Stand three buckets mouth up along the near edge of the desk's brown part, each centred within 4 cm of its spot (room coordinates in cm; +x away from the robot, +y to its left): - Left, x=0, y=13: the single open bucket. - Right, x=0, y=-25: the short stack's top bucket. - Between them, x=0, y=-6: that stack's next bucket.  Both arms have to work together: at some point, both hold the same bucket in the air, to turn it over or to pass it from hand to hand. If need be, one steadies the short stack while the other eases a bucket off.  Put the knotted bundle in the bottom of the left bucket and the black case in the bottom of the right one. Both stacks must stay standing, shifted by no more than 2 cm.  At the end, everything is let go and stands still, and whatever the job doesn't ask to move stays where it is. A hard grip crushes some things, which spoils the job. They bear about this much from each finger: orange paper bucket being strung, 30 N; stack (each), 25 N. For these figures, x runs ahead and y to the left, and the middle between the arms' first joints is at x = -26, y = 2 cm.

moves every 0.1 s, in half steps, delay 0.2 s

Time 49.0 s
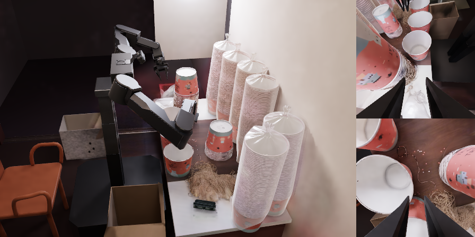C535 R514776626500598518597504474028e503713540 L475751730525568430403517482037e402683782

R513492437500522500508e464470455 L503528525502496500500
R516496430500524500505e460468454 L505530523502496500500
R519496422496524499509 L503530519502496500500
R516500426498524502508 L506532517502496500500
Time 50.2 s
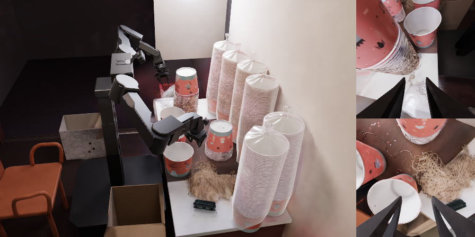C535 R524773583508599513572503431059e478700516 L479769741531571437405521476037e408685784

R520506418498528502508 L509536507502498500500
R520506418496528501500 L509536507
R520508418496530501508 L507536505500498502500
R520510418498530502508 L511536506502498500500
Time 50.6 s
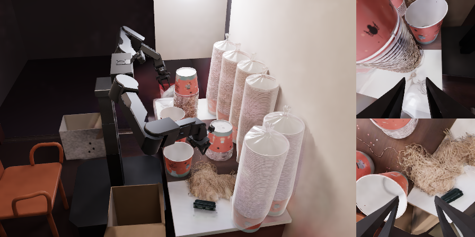C535 R527773571509599511561503421067e472697513 L480775742533572438406522476037e411687784

R518512416496528501505 L509536505502498500500
R518516416496528499507 L509536505
R518522418498528500507 L507538507502498502500
R516526417498528502500 L509536507
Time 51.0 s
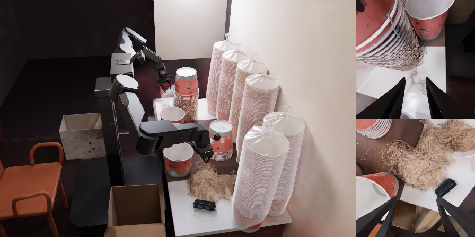C535 R531775556511599508545502411077e468695511 L482782744535572440406523474037e416690785

R516532417496526501500 L509534505502498500500
R513540421495524503500e494518497 L511538508
R511542425497524504500e498520500 L507538505502498500500
R514548429498524502500 L509538507
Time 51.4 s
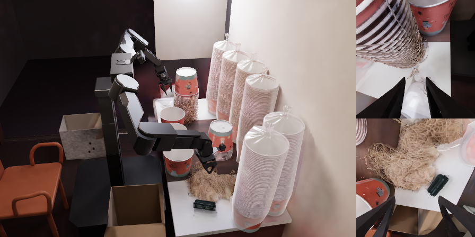C535 R535779544512599505532501405080e467696510 L483787745536573441407524473037e419692785

R517548438498522502500 L507536505502500502500
R509554447497518504500 L509534507504498503500
R503538462497512504500 L508522503
R501532466499510504500 L504520501
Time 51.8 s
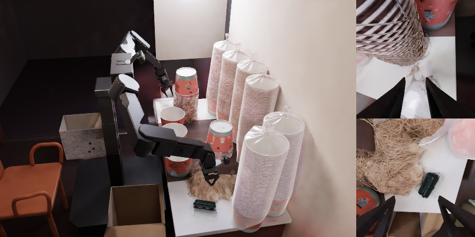C535 R538786532513599503518500402080e467699511 L485794747537573443407525472037e423696785

R502532470500510502500 L506520501500500500500
R500536470497512504500 L506520501
R497532475497510504500 L504518501502500500500
R497526479500506502500 L504516501
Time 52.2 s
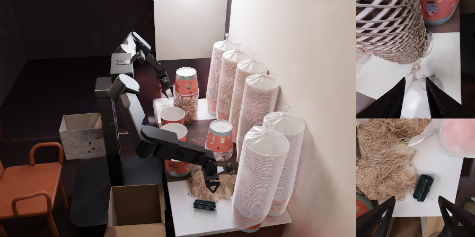C535 R540791525512599502511500401080e469701512 L486797748538574444408525471037e425698784

R495524481499506504500 L500514498
R495524481497506504500 L503512496
R496524485 L504512499
R494524487499504504500 L504512499e500514500
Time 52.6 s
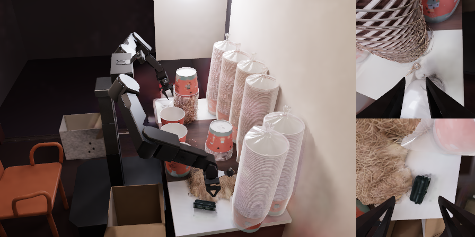C535 R541793522513599501508500400080e470702512 L486799749538574445408526471037e426699784

R494522485499506504500 L502512498e500514500
R495516491 L506504497
R493514495 L510500497
R492512497 L510498497
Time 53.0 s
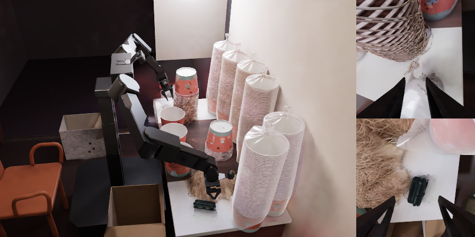C535 R541795520512599500505500400080e471703513 L485801749537575445408525471037e426700784

R492512497 L510498497
R492512497 L511498495
R492512499 L508498497
R494510499 L508496499
R498506500 L506496501
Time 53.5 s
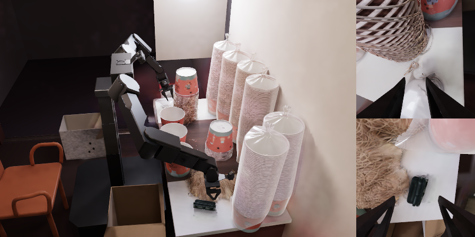C535 R541796520512599500505500400080e472704513 L485801748537575445408525471037e426701784

L506498501
hold
hold
hold
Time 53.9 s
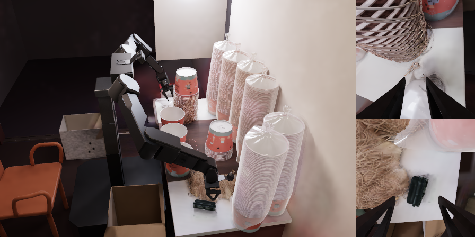C535 R541797520511599500505500400080e472704513 L486801749538575445408525471037e426701784

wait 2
R497526494499510490489 L505510493494488499500
R493552489499520478489 L512520486488478498500
R481560491500516486487 L499538480485480504500
R488548500501510490493 L491544481485478506500
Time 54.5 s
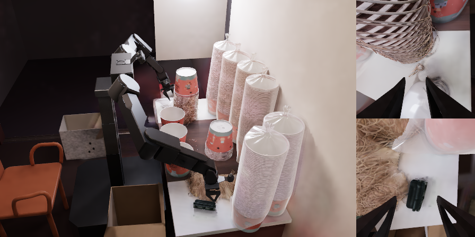C535 R542800518519598499498499400072e472705513 L490800748543571445411527465037e427702784

R507532505501506492500 L494542485487478506500
R508528503 L490542484487480506500
R513522496 L494542483489482505500
R509520493 L490542482491488507500
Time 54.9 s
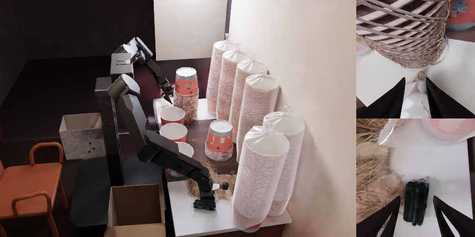C535 R540811518524597498492500400061e472710514 L493806744554565446419522446037e430708783

R507514495 L492534487493492505500
R507510495 L493528493497496504500
R506506497 L491524495
R505508497 L493524495
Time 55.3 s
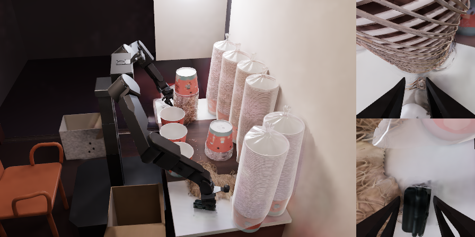C535 R541814518525597498492500400061e474713516 L495811741557562446422519440037e433713782

R504506499 L491524493
R504506499 L489524492
R504506499 L489524492
R502506498 L489522494
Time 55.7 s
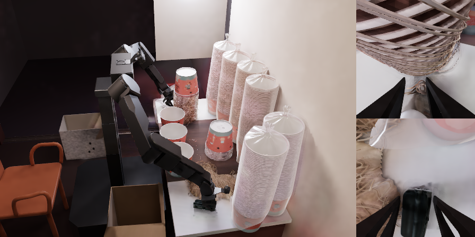C535 R542816518525597498491500400061e475714516 L496813740557562446422519440037e434715781

L484518496
L482516499
L482514501
L482514501
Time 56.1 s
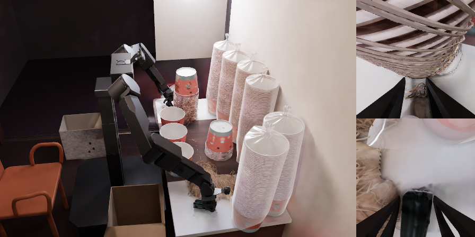C535 R542817518525597498491500400061e475715517 L497814739557562446422519440037e435716781

L482514501
L482514501
L484514502
L484514502
L484514502
L492504501
L500494500
L490492501503496506500
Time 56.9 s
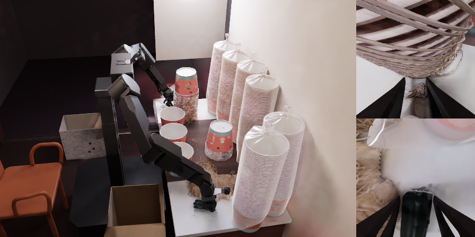C535 R542817518525597498491500400061e475715517 L497814739557562446423519439037e435716781

L484492502505494505500
L475494505505494505500
L475494503
L478498499
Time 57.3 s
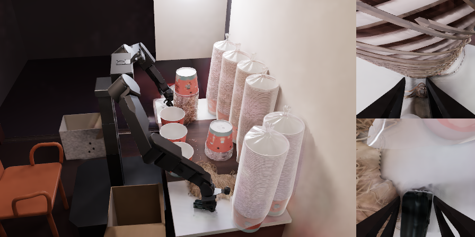C535 R542817518525597498491500400061e475715517 L497814740557565450424519438038e435716781

L486502498
L486506498
L486508498
L486510498
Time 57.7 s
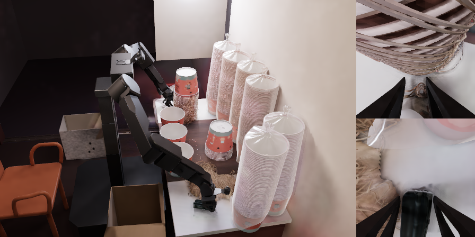C535 R542817518525597498491500400061e475715517 L496814740557566451425518437038e434715781

L486512496
L488512496
L488510498
L488510500
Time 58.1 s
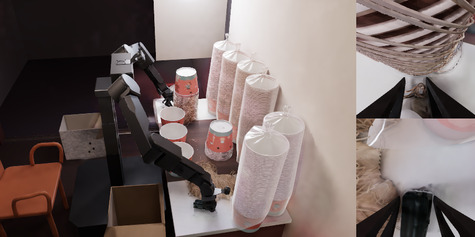C535 R542817518525597498491500400061e475715517 L496814740558565450425518437038e434715781

L488510500
L488510500
L490510501
L490508501
L490508501
L496502501
L502494500
L502484500
L502472502
L496474501500496500508
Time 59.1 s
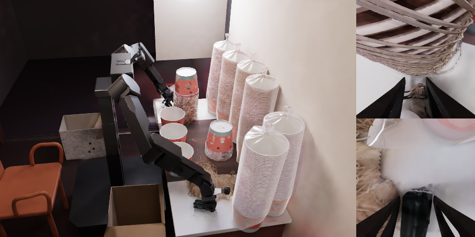C535 R542817518525597498491500400061e475715517 L495815739556566451424517437038e434715781

L493474505502492498508
L490478501502492498500
L482482496500492500500
L480484497500494502500
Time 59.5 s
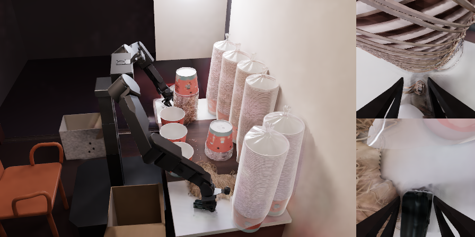C535 R542817518525597498491500400061e475715517 L494813741558568455427519434044e432714782

L486484498
L498482500
L500484498
L500484498
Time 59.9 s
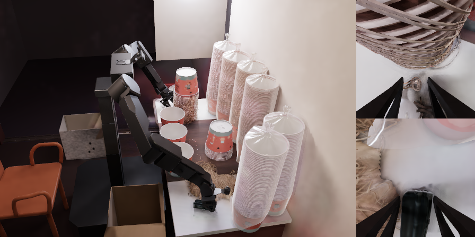C535 R542817518525597498491500400061e475715517 L492813741558570457429518432044e431713782

L500484498
L500484498
L502488500
L504492501
L504494501
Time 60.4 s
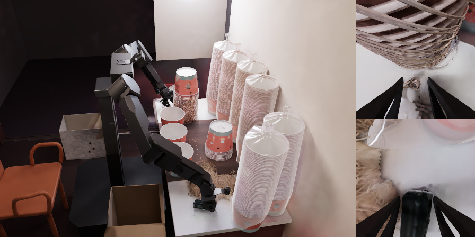C535 R542817518525597498491500400061e475715517 L491813740558569457429517432044e431712782

L504494501
L502496502
hold
hold
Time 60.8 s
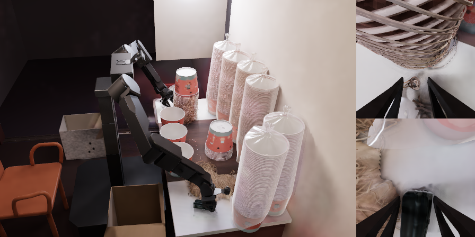C535 R542817518525597498491500400061e475715517 L491812741558569457429517432044e430712782

hold
L504504501
L508510503
L508510503
L508514501
L508518501
L506520499
